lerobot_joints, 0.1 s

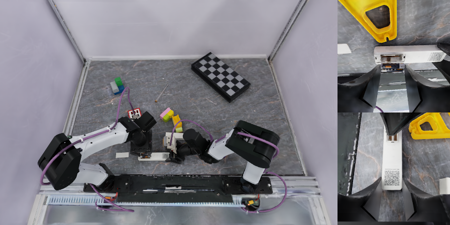R joints 58 101 25 44 -29 -16, 128 45 20, -3 89 -46, 100 2 -1, 36. L joints -44 77 42 -47 -1 -46, 132 147 52, 10 -8 -99, 4 -100 9, 43. Camera -161 7 953, 49 3 -87, 1 -100 -3
{"right_j1.pos": 58.3, "right_j2.pos": 101.3, "right_j3.pos": 25.4, "right_j4.pos": 44.1, "right_j5.pos": -29.2, "right_j6.pos": -16.1, "right_grip.pos": 43, "left_j1.pos": -43.6, "left_j2.pos": 77.1, "left_j3.pos": 42.1, "left_j4.pos": -47.3, "left_j5.pos": -1.3, "left_j6.pos": -45.9, "left_grip.pos": 52}

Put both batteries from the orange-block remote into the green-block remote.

{"right_j1.pos": 58.3, "right_j2.pos": 101.4, "right_j3.pos": 25.4, "right_j4.pos": 44.2, "right_j5.pos": -29.2, "right_j6.pos": -16.1, "right_grip.pos": 29, "left_j1.pos": -43.4, "left_j2.pos": 81.4, "left_j3.pos": 43.5, "left_j4.pos": -47.2, "left_j5.pos": -1.4, "left_j6.pos": -44.6, "left_grip.pos": 39}
